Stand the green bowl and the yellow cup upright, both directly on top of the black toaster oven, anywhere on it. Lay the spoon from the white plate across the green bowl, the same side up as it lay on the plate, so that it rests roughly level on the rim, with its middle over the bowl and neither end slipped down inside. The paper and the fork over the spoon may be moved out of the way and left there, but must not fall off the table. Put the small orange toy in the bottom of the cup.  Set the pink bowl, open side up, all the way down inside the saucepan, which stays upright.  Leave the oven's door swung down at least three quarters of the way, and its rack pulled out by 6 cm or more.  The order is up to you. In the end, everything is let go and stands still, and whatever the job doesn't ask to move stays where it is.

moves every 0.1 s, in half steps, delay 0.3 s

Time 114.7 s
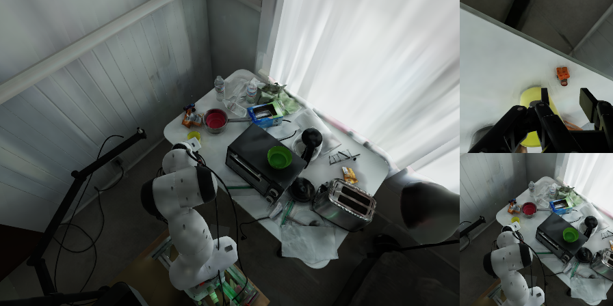C563 R436802408490587548403481515042e462668304

R483522526507486493500
R482524524507486493500
R486520521507488493500
R490516520505490493500
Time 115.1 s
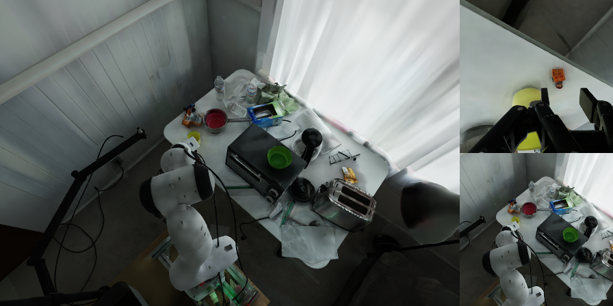C563 R434804409489587548402482509042e460670306

R494512520505492493500
R496510519503492495500
R497510517503494495500
R497510517503494495500
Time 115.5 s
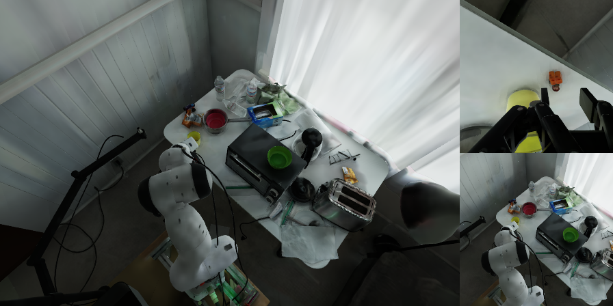C563 R433805410489587549402484506042e458672308

R499510515503494495500
R498508511
R497504505
hold
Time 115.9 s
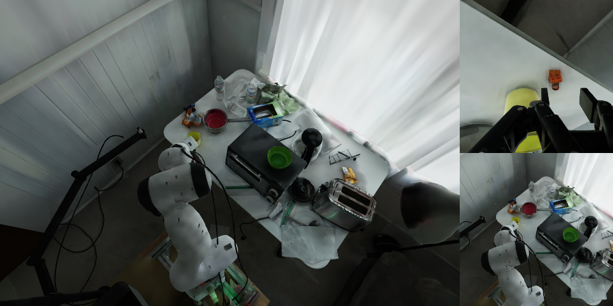C563 R432806411489586549401485505042e458672308

hold
R500496498
R502496498
R502498498
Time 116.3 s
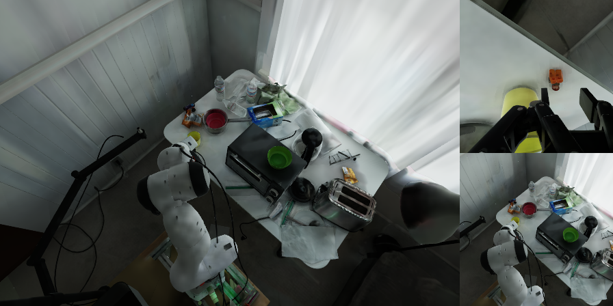C563 R432807412489586550401486503042e456674310

R502498498
R502498498
R502498498
R502498498
R502498498
R499516506
R497532515
R496536519
R495544526
R493544528
R493542528
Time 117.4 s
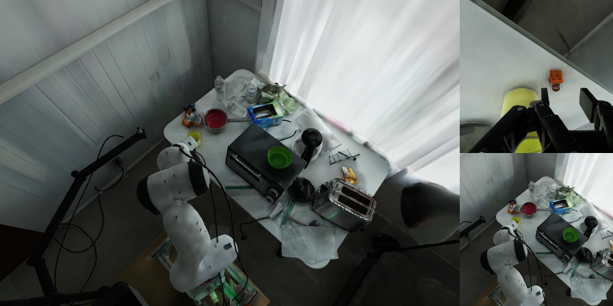C563 R432808413489586550401486503042e456674310

R493534524
R492530522
R492528520
R491526518
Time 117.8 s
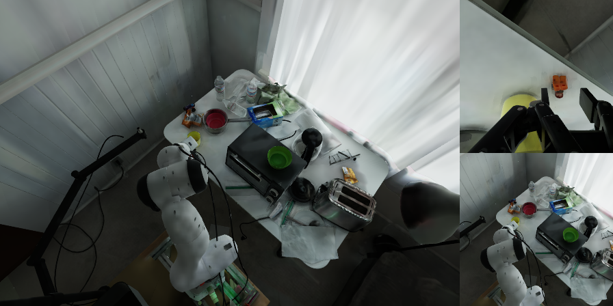C563 R432813415490586550401487502042e454678314

R491528518
R491528518499504504500
R491524516499504504500
R493518514499504504500
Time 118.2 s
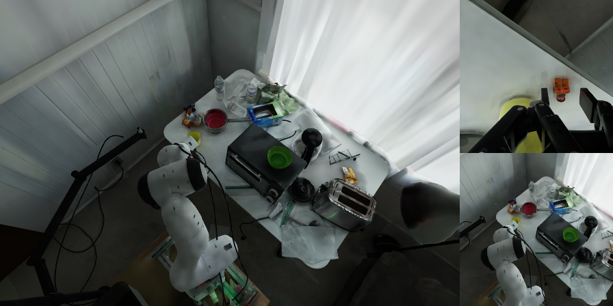C563 R432815417490586550401488501042e454680316

R494514509499504504500
R493512507499504504500
R493510506499504504500
R493510506499504504500
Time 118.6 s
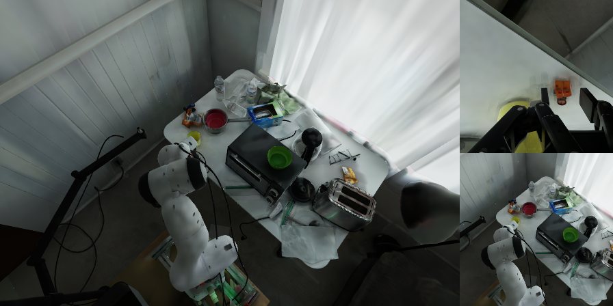C563 R432817418490586550401488502042e453682317

R495510505499504504460
R499508504500502502460
R500504502500500502461
R500502502500500500471
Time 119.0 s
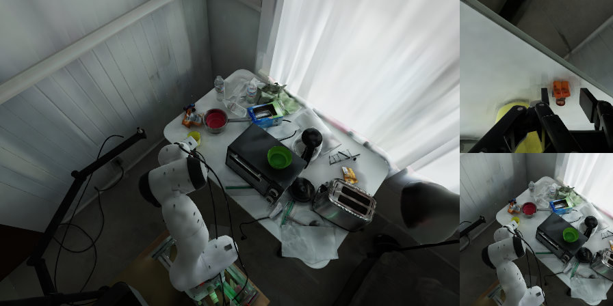C563 R431818418490586550401486503040e453683318

R500500500500500500479
R500500498500500500479
R500500498500500500479
hold
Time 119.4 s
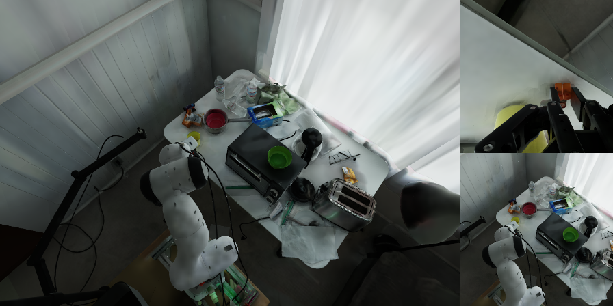C563 R431818419489586550401485503021e454683319

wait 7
R499472496496504503490
R500444492495508503490
R503420485485520507490
R512402477478530511490
R516392468472538512490
R521390461468544513490
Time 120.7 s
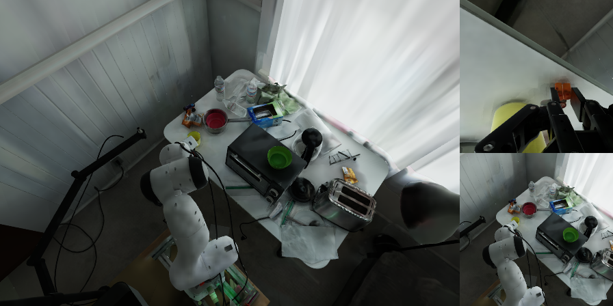C563 R430816419488586550402483506021e455682318

R522398457466546511490
R519404453466546511490
R521412465468546511490
R526416478468546511490
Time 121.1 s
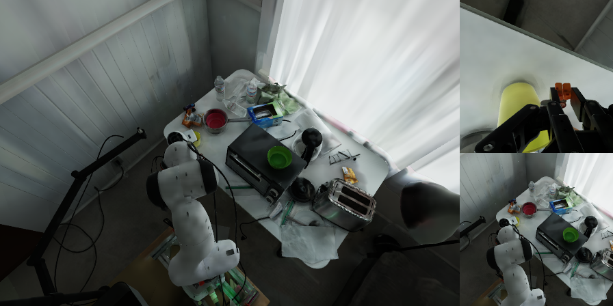C563 R431803419491591541406479526021e463673311

R532424496468548511490
R537430509467548509490
R535448521469548508490
R533466530469548506482
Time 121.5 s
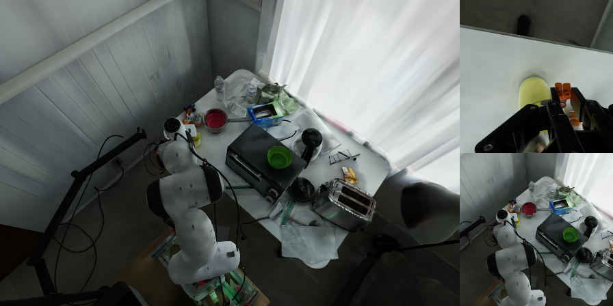C563 R434790416495595530416480551021e467667303

R526494538471546506492
R519518541473542506500
R500500500500500500500
R500500500500500500500
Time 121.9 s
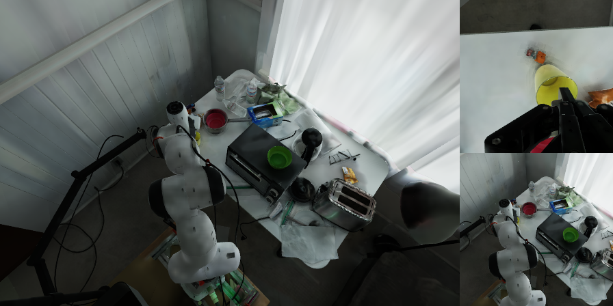C563 R441782419498598518432485572000e469667303

R498492488
R497488486
R499488486
R510500482497512505515
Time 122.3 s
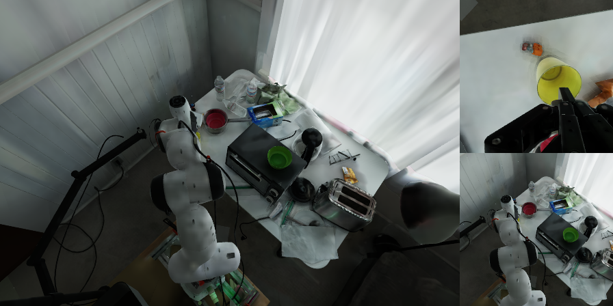C563 R444783423499599515438488578000e468669307

R521514475494522509515
R528526470492530512529
R532536467491534514521
R523548475493528514519
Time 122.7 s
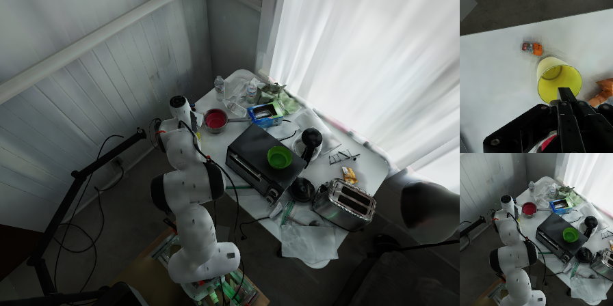C563 R444784423499599515440488579007e468669307

R512554481496522511513
R501544487498514509500
R492542489497508507500
R488536492499504506500
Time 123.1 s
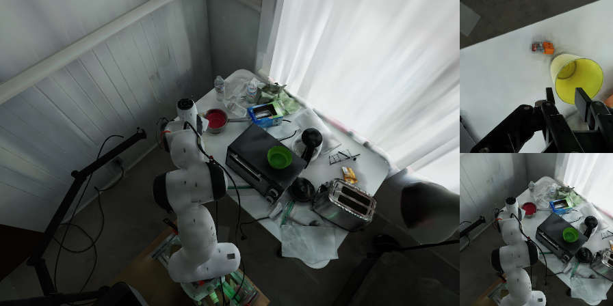C563 R450789420497599511453489588033e470670308

R489532494499504506500
R489526494499502506500
R489522494499502504500
R489518494
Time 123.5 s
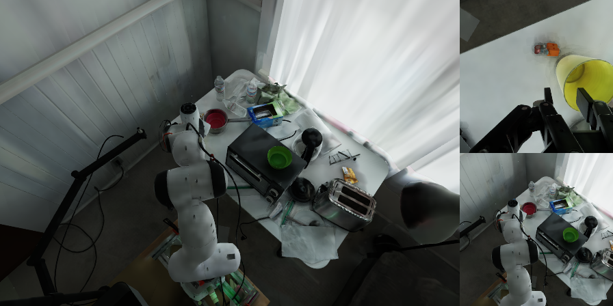C563 R450796420496599511457488589035e470672311

R489518496
R489518496
R489518496
R489516496
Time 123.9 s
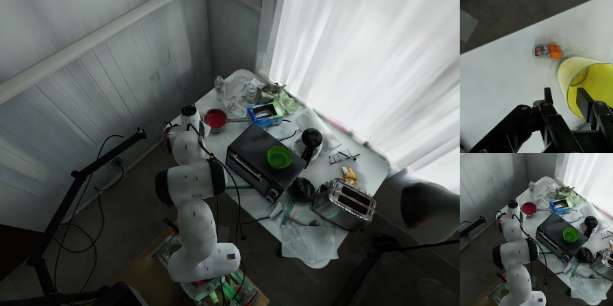C563 R450800420496599511457488590035e469673313

R489510496
R489504496
R489500496
R489498496
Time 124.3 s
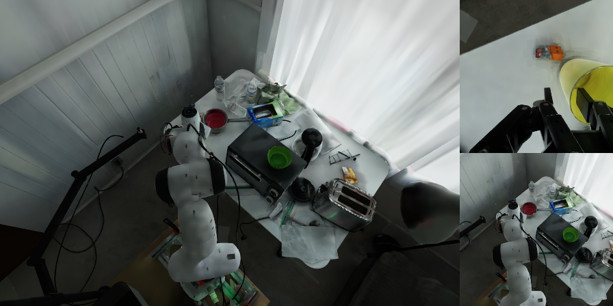C563 R450802420496599511457488590035e469674314

R489498496
R491498498
R495498497498500502465
R500498498500500502465
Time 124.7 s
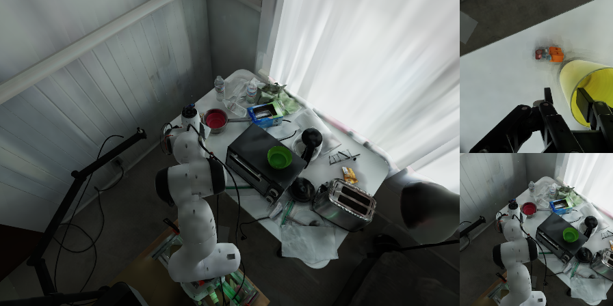C563 R450803420496599511458488590035e469675314

R500498498500498500468
R502498498500498500478
R502498498500498500488
R502498498500498500495
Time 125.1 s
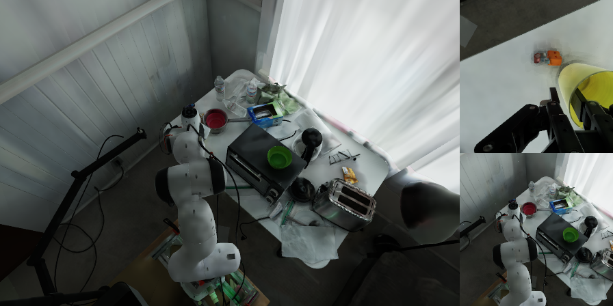C563 R449803419494599511459488590017e469675314

R502498498500498500495
R502498498500500500495
hold
hold
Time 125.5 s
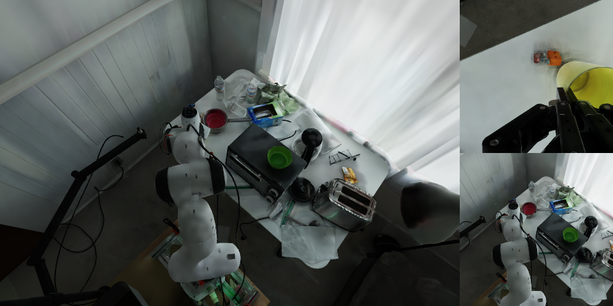C563 R449803419494599511458488590005e469675314

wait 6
R505474497
R510448498
R522426496
R534414489
R545412482496502499495
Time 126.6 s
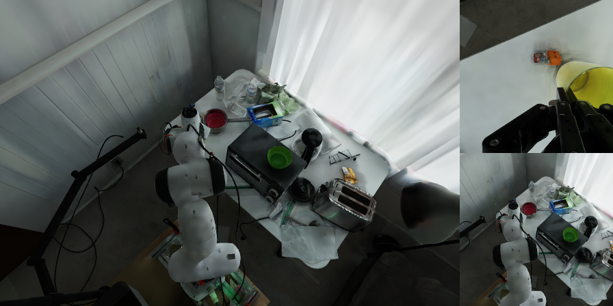C563 R449801420494599511458487590005e469674313

R550416477496504499495
R552420477494504499495
R552424475494502499495
R552428477496502501495
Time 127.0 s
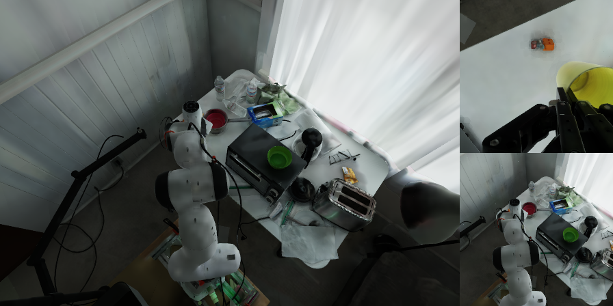C563 R453789420494599513460486590005e471669308

R554428477
R556432474496502499495
R558432472494504499495
R559436469496504499495
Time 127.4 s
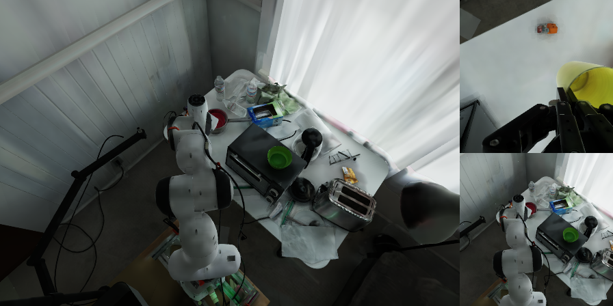C563 R461777418494599513462486591005e474665301

R563438469
R567442468496502501495
R568442465
R568444465496502501495
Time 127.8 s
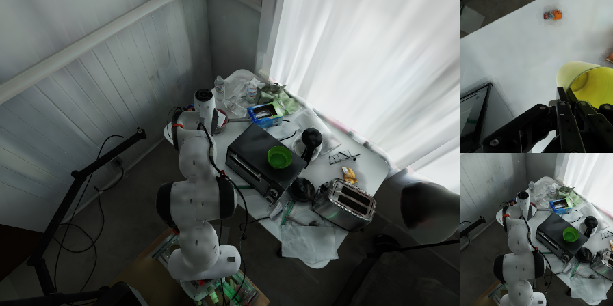C563 R470767416495599513464486592005e476661294

R568446465496504501495
R566446466
R566446466
R567446468496502499495
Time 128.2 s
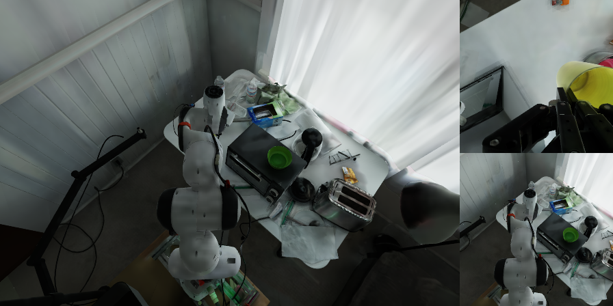C563 R481758412495599513465486593005e479659288

R567446468
R569446469496504499495
R572446471
R577450476496504499495
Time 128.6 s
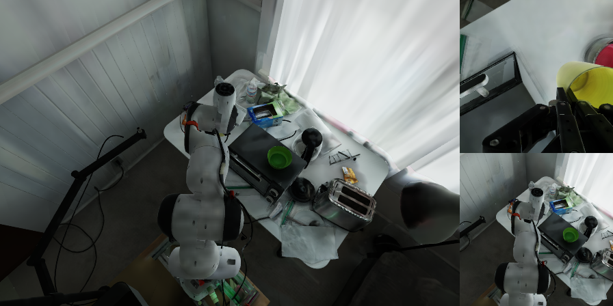C563 R491750407495599513467486593005e480657283

R581452479
R587462484496504499495
R589470488
R592482491
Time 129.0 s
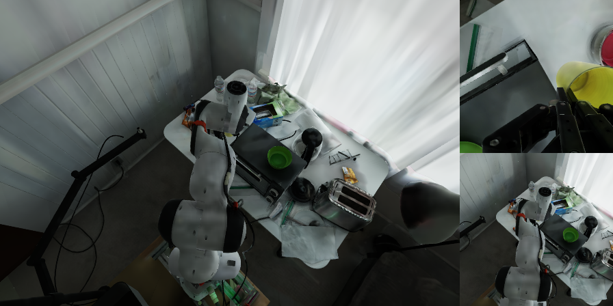C563 R502743402495599513470486594005e482656278

R593492495496502499495
R594500499496504501495
R595508503496504501495
R589518508494504501495
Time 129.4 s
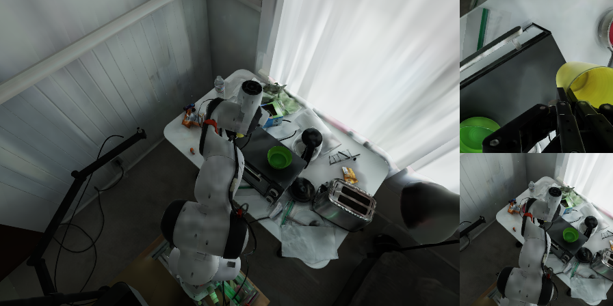C563 R515739399496599513471486595005e483656276

R580524512494502499495
R559522517
R541528520
R529530521
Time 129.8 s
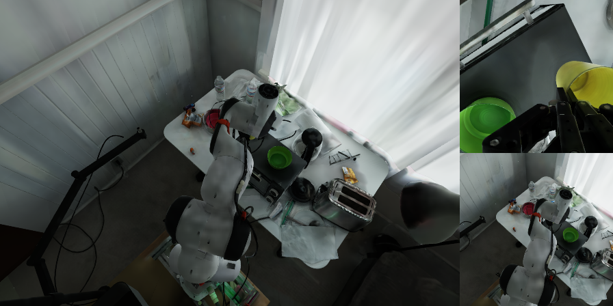C563 R528740396496599514474486595005e485656277

R525532521
R523522522
R521522522
R519520521
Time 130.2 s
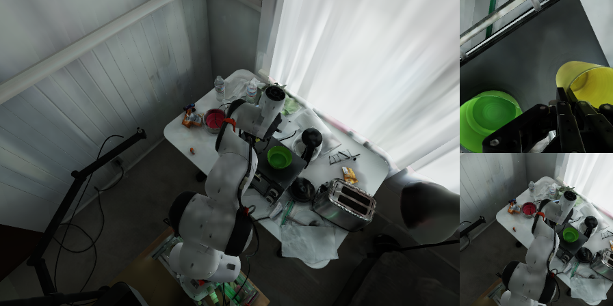C563 R533744395495599511474488596005e486657280

R516522519
R514524518
R514526518
R513526516
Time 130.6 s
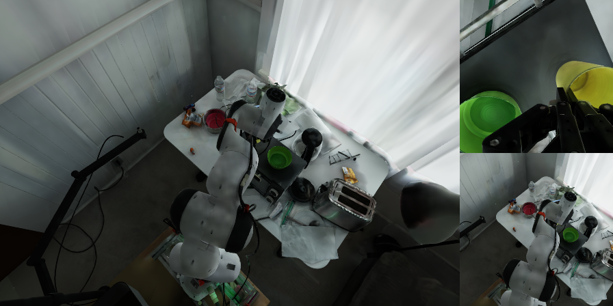C563 R534747396495599511474488596005e487657282

R513520516
R513514514
R513510514
R513508514
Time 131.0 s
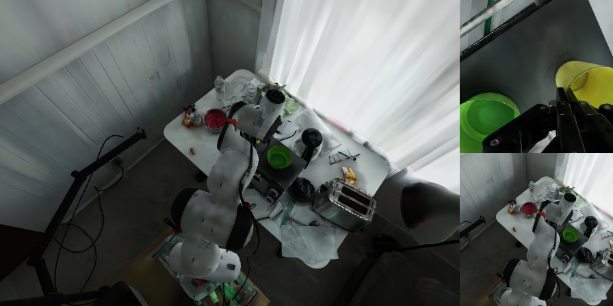C563 R534750396495599511474488596005e487658283

R513508514
R513506514
R511506512
R508504511
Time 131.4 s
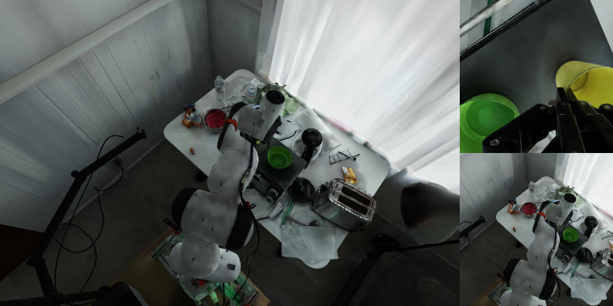C563 R534750397495599511474488596005e487658283

R506500509
R504496507500500500522
R503496505500500500522
R501496504500500500521
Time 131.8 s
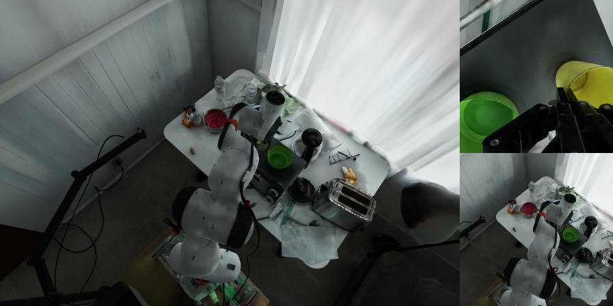C563 R535752397496599511474488596005e487658284

R500498500500500500511
hold
hold
R497502496
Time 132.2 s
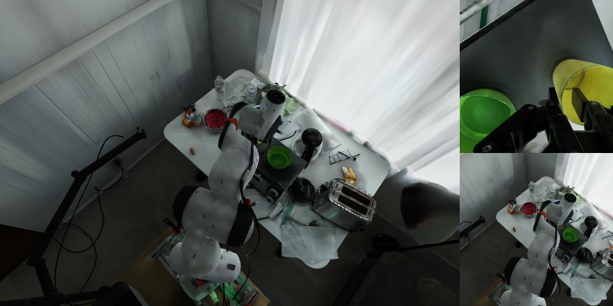C563 R536751399496599512474488596025e488658285

R497502496
R497502496
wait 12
R499470496
R498442492
R474428495498490498500
R453424499497482496500
R429436504495472495500
